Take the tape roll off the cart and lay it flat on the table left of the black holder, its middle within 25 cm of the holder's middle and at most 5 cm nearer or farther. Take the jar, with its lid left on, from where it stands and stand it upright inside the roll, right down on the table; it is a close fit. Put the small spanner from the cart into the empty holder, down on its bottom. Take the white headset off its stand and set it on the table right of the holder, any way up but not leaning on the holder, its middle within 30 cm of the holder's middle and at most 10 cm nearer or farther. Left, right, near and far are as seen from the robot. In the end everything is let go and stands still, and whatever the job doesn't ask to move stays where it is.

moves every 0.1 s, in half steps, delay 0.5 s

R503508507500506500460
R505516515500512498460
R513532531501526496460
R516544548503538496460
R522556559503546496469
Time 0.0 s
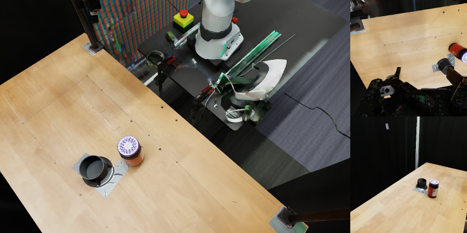C564 R438614375492597479561488422088e551527439

R527560566505550497479
R528562570505552497488
R530560571507554497500
R530560571507554497500
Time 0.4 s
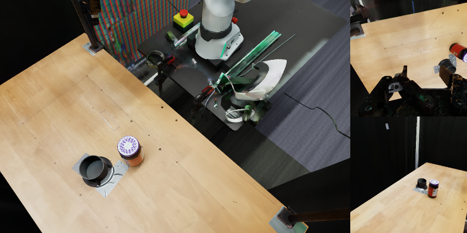C564 R440618378493598480554487417057e551527439

R528560570506554499500
R528560570506554499500
R527562572507556497500
R527562572507556497500
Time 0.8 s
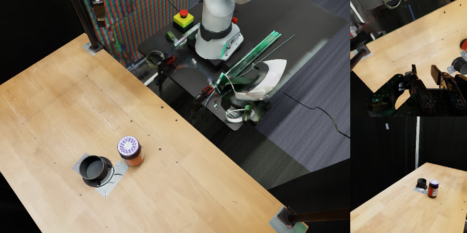C564 R443628387493598483530486406035e555528438

R527562572507554497500
R528562570509554498500
R528562570509554496500
R526564570509554496500
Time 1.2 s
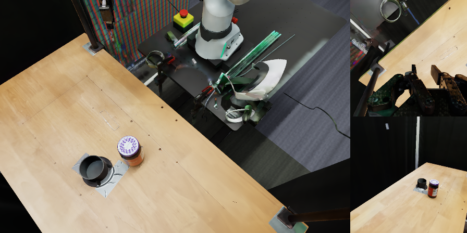C564 R447638397493599487504487401035e558528436

R523566571509554496500
R523568573507554495500
R523570573507554493500
R523570571507554493500
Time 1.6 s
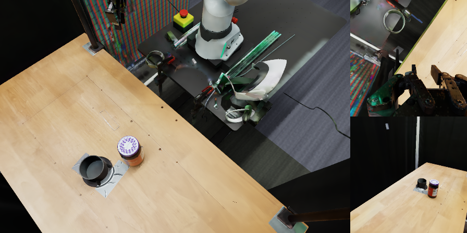C564 R452648407494599491476489403035e559528432

R523570571510554492500
R522568569510552492500
R522566567510550492500
R516554556507540493500
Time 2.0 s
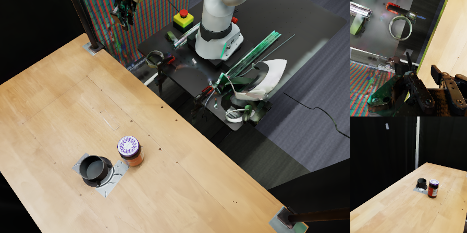C564 R456657416495600494451492413035e557527429

R512544545507532495500
R505528527505520497500
R501516516504510499500
R500506510504506501500
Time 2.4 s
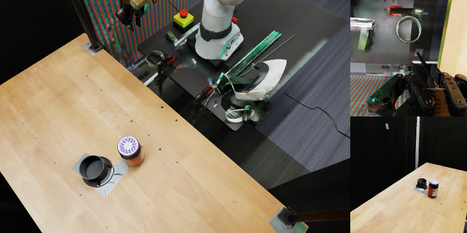C564 R460667425498600497430496429035e550525425

R498502510
R496500509
R498500510
R499502508
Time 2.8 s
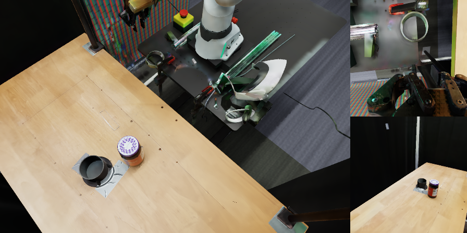C564 R462672430500600498422499438035e544524424

R501502504
hold
hold
hold
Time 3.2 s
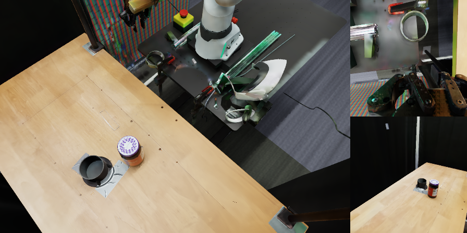C564 R462672430500600499421499439035e543524424

hold
hold
R504506489500494498500
R508510477501490496500
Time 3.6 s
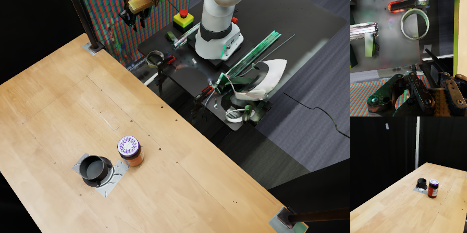C564 R462672431500600500420499439035e543524424

R520524449500480490500
R528536424501472486500
R536548403499464482500
R540554392500460480500
R534560403498464479500
R527562418497468481500
R515572442496480487500
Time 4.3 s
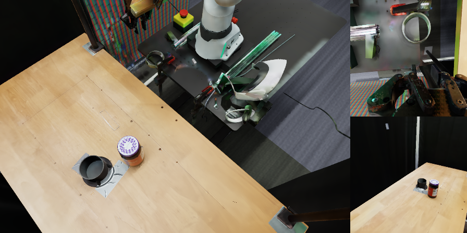C564 R464675426503600501425503434035e540524423

R503584460498488491500
R498578475497494493500
R494572487497496493500
R491548492497496495500
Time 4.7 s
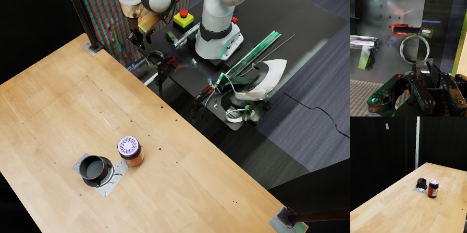C564 R471682412511599504439510421035e531525420

R489528494
R489512494
R489502494
R489498494
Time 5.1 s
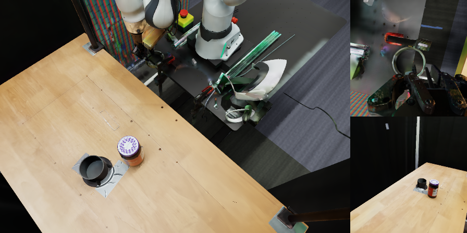C564 R473693408514599504443511419035e517527416

R493498495
R496500497
hold
hold
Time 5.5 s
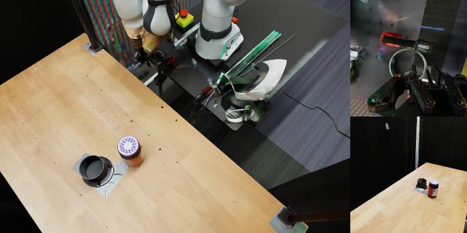C564 R473696408515599503443511419035e510529414

hold
hold
hold
hold
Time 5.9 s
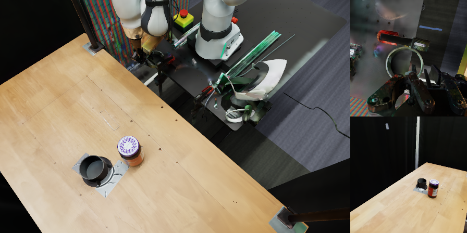C564 R471696407514599503444510418035e510529413

hold
hold
hold
R502510500
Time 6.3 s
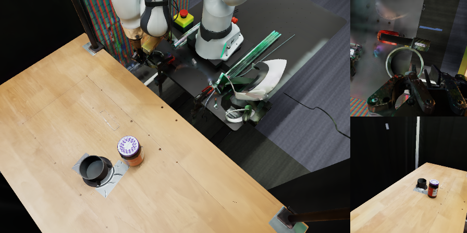C564 R471696407515599503444510418035e509529413

R502524500
R500534500
R498542500
R496536497502500502465
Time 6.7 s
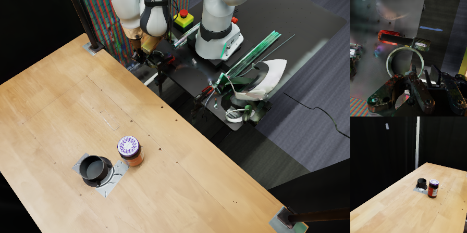C564 R472696407515599503444511418035e508530413

R494526497502500502465
R492514497499500504468
R492508497499500504478
R492504497499500506487
R494502497
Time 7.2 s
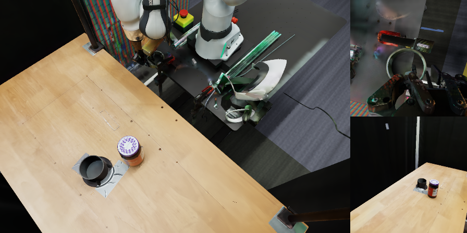C564 R472700408516599503444512418032e505531412

R498502498
hold
R504500503
R504500503
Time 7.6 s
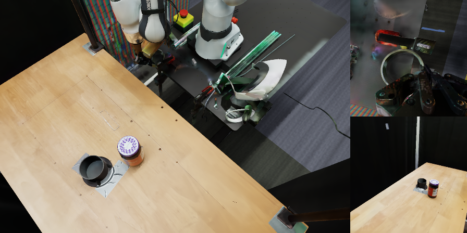C564 R472702408517599503444512418004e502533411

R504500503
R504500503
R504500503
R504500503
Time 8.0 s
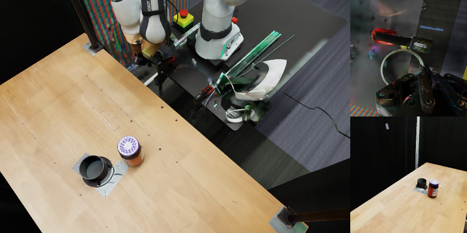C564 R471702407515599503444511418004e501533411

R504500503
R504500503
R494498511
R484498519
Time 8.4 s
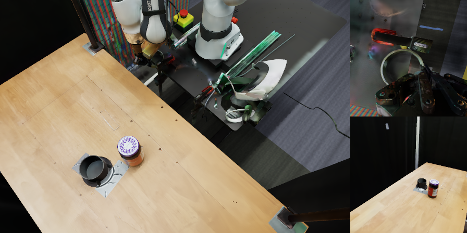C564 R471702407514599503444510418004e501533411

R472498529
R461496536
R458480531
R457464523
R462430507
R466400496
R464380477
